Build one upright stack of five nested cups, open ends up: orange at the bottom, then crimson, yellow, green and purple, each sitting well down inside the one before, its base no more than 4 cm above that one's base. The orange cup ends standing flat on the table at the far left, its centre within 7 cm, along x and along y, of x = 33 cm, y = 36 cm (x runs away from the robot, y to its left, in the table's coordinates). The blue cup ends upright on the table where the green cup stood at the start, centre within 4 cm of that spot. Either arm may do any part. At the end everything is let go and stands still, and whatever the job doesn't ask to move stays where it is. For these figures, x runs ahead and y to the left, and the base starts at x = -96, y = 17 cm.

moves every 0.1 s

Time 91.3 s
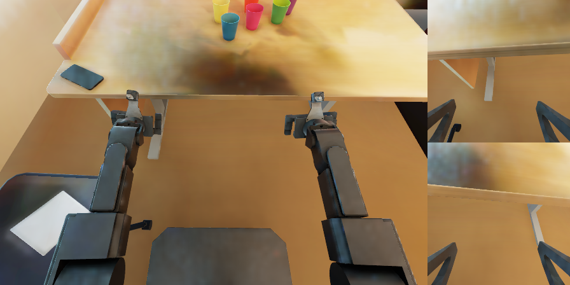C560 R575630348511554584599485497099e578607230 L439631352493555583599513500099e432607235

R500495500 L500490500 B500500498
R499490500 L499479498
R499477500 L500455499501499499500
R499467501 L499439500501498499500
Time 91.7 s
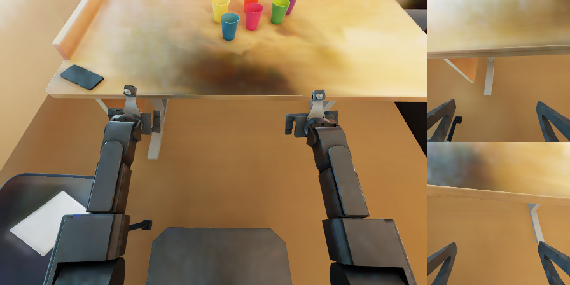C560 R575627347511556582599486497099e578607231 L439625350492561579599512500099e432607236

R499455503 L498427505503496498500
R500450504503499500500 L498425508503494497500
R502444506504499499500 L496437515502494497500
R504443506505500499500 L497449522502495496500
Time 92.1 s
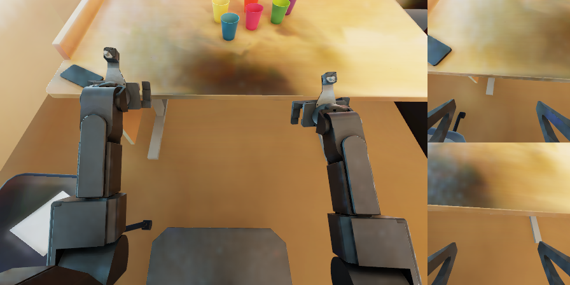C560 R574612347510557582599487497099e579606233 L438601353489562577599509507099e433605246

R502448505505500499500 L493464533500494496500
R501454503504500499500 L489475541498493496500
R502465503503499499500 L486491553495492495500
R502472503503499499500 L483501560494491495500
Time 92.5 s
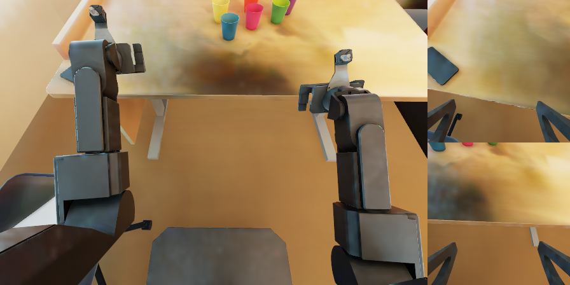C560 R574599348510555583599487497099e580605237 L433590371486565575599503516099e434598266

R503484502 L485509558493492495500
R502490502 L487512552493494496500
R502494501 L491514537495496497500
R502494502 L493513525496497498500
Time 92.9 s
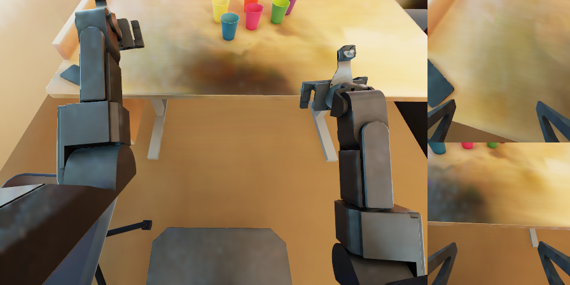C560 R574597348510555583599487497099e580605238 L429591390484569571597499523099e435587283

R502494502 L497510511497498499500
R502494502 L499508503
R501496501
hold
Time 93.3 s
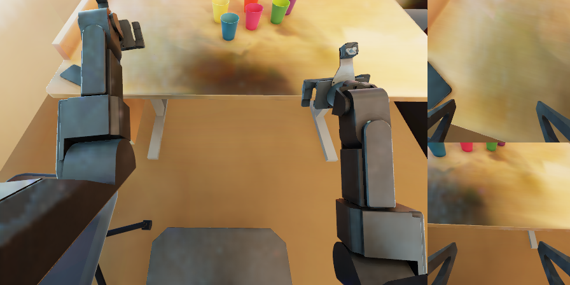C560 R574595348510554584599486497099e581605238 L429593392484571569597499523099e435586285

hold
hold
hold
B505499498
B510498496
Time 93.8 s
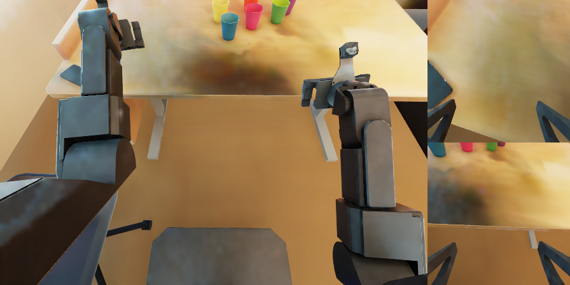C560 R574595348510554584599486497099e581605239 L428593392484571569597499524099e435586285

B514497494
B518496493
B519495492
B520494492
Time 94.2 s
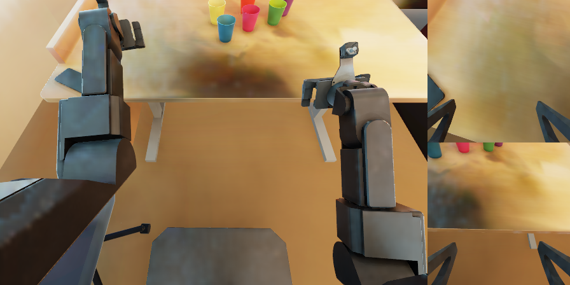C561 R575595347510554584599486498099e582605238 L429593390483571568597499525099e436586283

B520494492
B520494492
B520494493
B519494493
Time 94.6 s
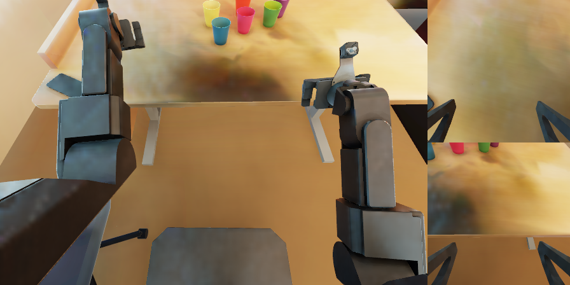C561 R575595351509554584599486498099e583604242 L429593393483571568597499525099e437585286

B519494493
B519494492
B519494492
B520495492
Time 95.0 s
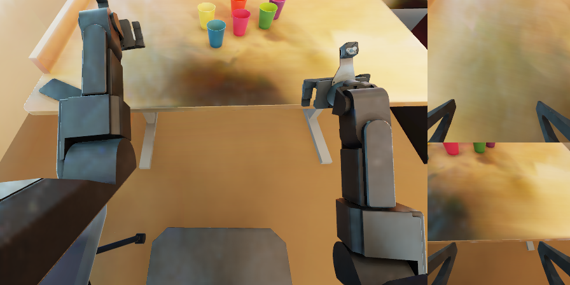C561 R576594347509554584599486498099e584604237 L430592388483571568597499525099e438585282

B520495492
B520495493
B520494493
B519494493
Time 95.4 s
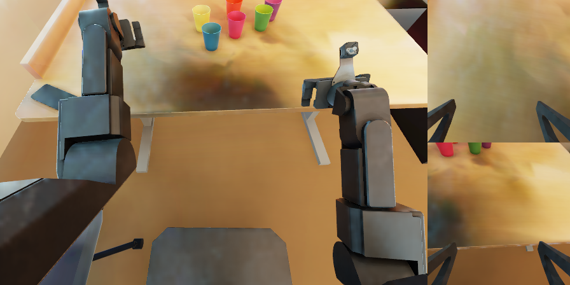C561 R575596349510554584599486498099e582605240 L429594392483571568597499525099e437586285

B519494492
B519494492
B519494492
B520494492
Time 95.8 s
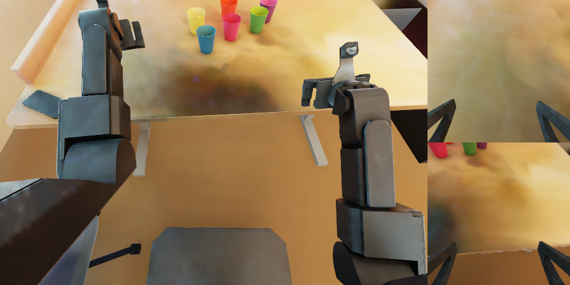C561 R577596349508554584599486500099e586606240 L430594389482571568596499526099e440587282

B520494493
B520495493
B520495493
B520495492
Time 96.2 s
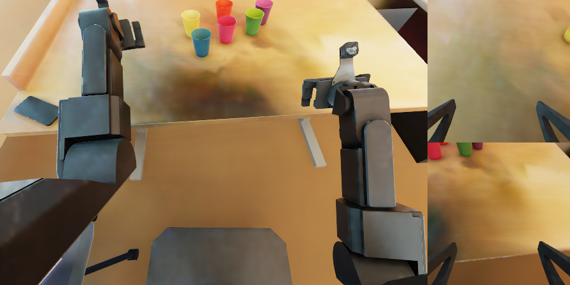C560 R575595348509554584599486498099e582604238 L428593389483571568597499525099e436585283

B519494492
B519494492
B519494492
B519494493
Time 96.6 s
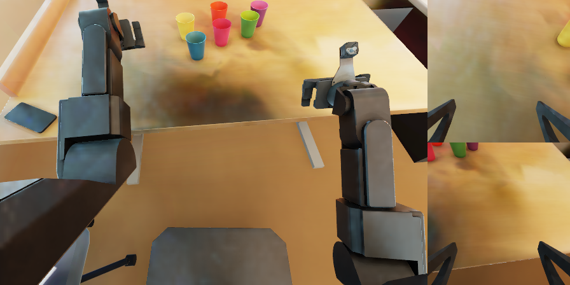C562 R573596347509554584599486499099e581605238 L427594388483571568597499525099e435586282

B520494493
B520495493
B520495492
B520495492
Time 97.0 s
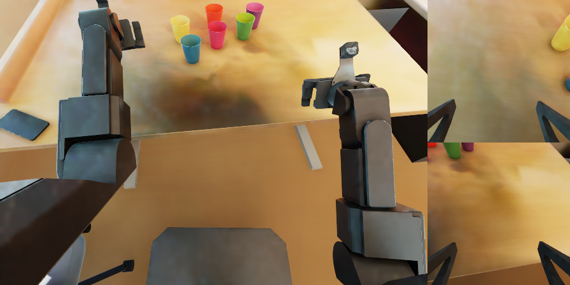C561 R576598349509554584599486499099e584608240 L430596391483571568597499525099e439589284

B520494492
B520494492
B519494493
B519494493
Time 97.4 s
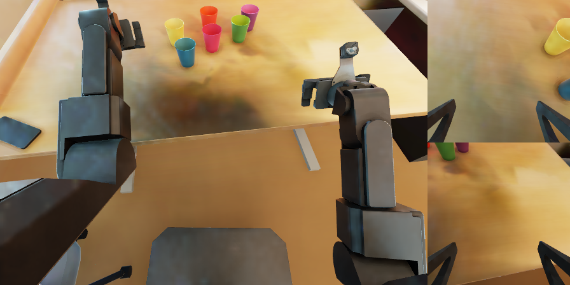C561 R576596350509554584599486498099e583606240 L429594392483571568597499525099e437586285

B519494493
B519495492
B520495492
B520495492
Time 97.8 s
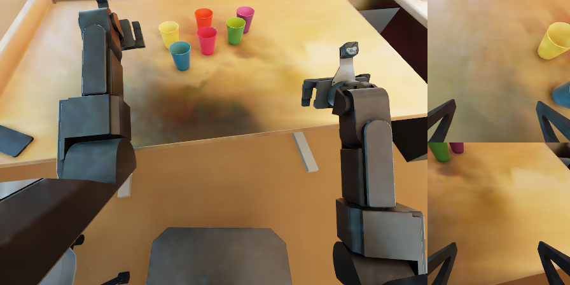C561 R574594349509554584599486498099e582603239 L428592391483571568597499525099e436584284

B520494492
B520494493
B520494493
B520494492
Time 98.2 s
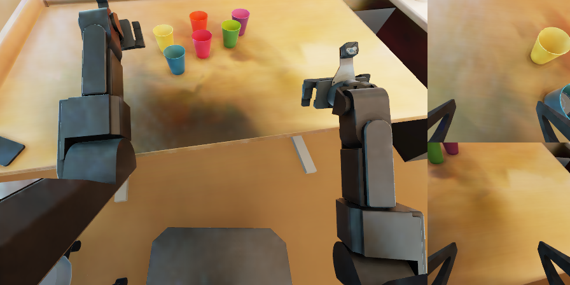C561 R576593349509554584599486498099e584602240 L430591391483571568597499525099e438583285

B520494492
B520494492
B519495493
B519495493
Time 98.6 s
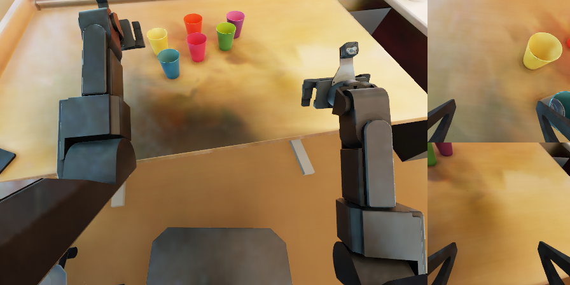C561 R577594348509554584599486499099e585604238 L430592389482571568597499526099e439584282

B519495493
B519494492
B520494492
B520494492
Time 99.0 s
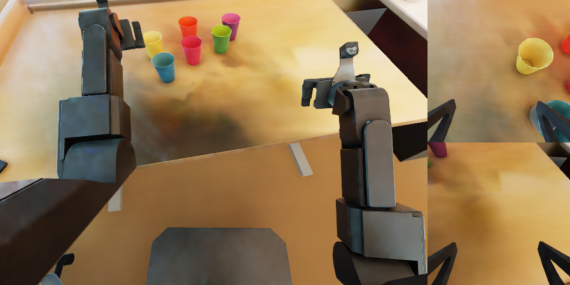C562 R576597352509554584599486498099e584606242 L430595393483571568597499525099e438587287

B520494492
B520495493
B520495493
B520495493
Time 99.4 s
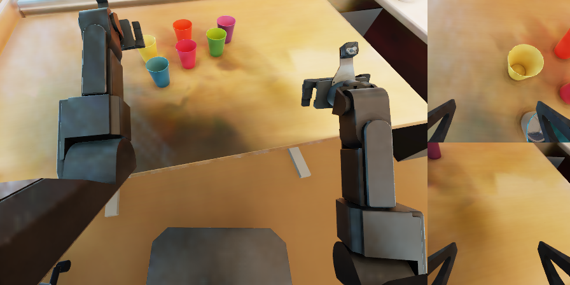C560 R576595345510554584599486498099e584604235 L430593388483571568597499525099e438585281

B520495492
B520494492
B520494492
B519494492
